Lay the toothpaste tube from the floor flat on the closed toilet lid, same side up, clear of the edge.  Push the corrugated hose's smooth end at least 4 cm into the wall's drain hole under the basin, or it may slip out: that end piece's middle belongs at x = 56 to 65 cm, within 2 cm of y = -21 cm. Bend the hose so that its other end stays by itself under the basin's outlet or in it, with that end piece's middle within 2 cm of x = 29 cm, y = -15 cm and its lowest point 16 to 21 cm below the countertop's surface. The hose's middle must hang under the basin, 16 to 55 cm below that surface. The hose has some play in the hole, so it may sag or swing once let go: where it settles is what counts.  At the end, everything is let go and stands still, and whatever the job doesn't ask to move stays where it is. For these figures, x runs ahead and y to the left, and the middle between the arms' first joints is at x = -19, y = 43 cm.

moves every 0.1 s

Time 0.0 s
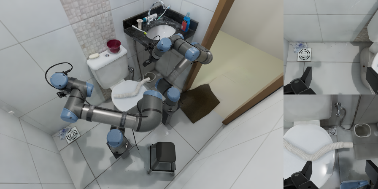C556 R508689460472587540579498561087 L372687388469587539577499563087

R499508499 L504503503500503500481
R498517497 L507507505499506500481
R496536496 L516514512498514501481
R495548496499500501500 L521519516497519501495
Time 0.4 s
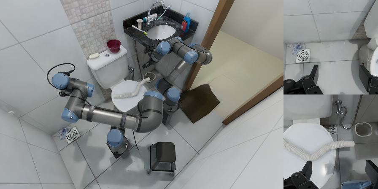C556 R507697459472587540579498561087 L375690390473587540583501555068

R496563500499501501500 L528526522497525502500
R499570503499502502500 L531530524497528502500
R504574511499504502500 L534533527497530502500
R507572517499505502500 L534532527497530502500
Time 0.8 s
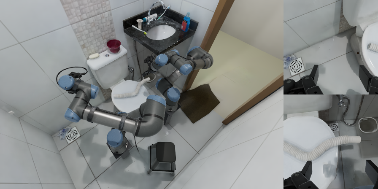C556 R507722461471587539581501558087 L386700399485588544597504524068

R514568527500507502500 L534533527497530502500
R519565532501508502500 L534533526497530502500
R528556540501510503500 L534533526496530502500
R535549544501512503500 L534533526496530502500
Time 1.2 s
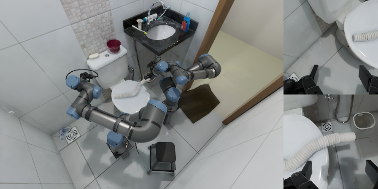C556 R514744473473586543587503549087 L398712409500590543599507486068

R545536546502514503500 L533533526496530502500
R551529546503514503500 L534533526496530502500
R557516542504514503500 L534533526496530502500
R561510539504514503500 L534533526496529502500
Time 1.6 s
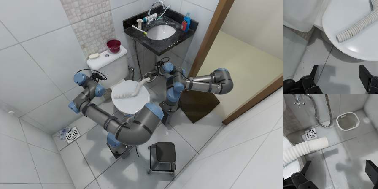C556 R533753489478583551594505533087 L410724418512592536586508450068

R561499531504514503500 L534532526496529502500
R563495529505514503500 L534532526496530502500
R560486522506512503500 L535533527496530502500
R560483520506511503500 L534533528497530502500
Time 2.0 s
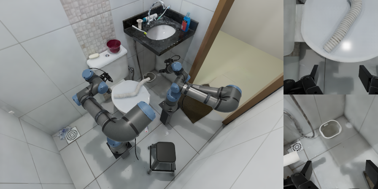C556 R555750499483579559598507518087 L423736427522594525562506422068

R555476517508509503500 L535534528497530502500
R554473517509508503500 L535534528497530502500
R548467517512505503500 L533532526497527502500
R545465518512504502500 L530529523497524501500
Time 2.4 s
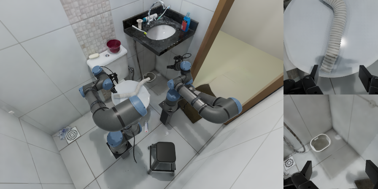C556 R573740505486570570599510510087 L435748437526596513531504405068

R536463520515500502500 L522522517498518501500
R531464522516498502500 L516516512499513500500
R523468522517494501500 L508507506500506501500
R518470522517492500500 L503503503
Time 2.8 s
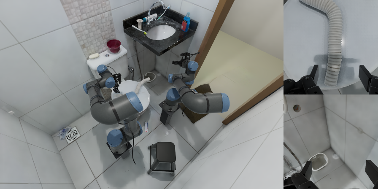C556 R583729512483557581599510514087 L440753441528596507517503401068

R510476519518489499500
R506480517518487499500
R499488511516486499500
R497491507515487500500
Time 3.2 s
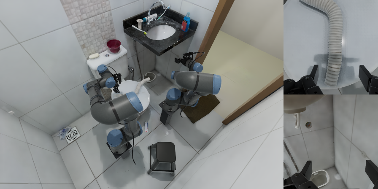C556 R585721518468536588595503533087 L440753441527596507517503401068

R494497502511490500500
R495499500508492500500
R497500500503496499500
hold
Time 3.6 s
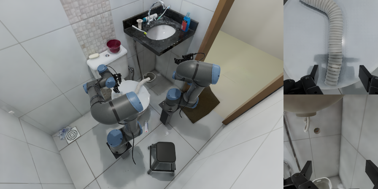C556 R584720518461529587591500541087 L440753441527596507517503401068

hold
hold
hold
L503508501
L505516502
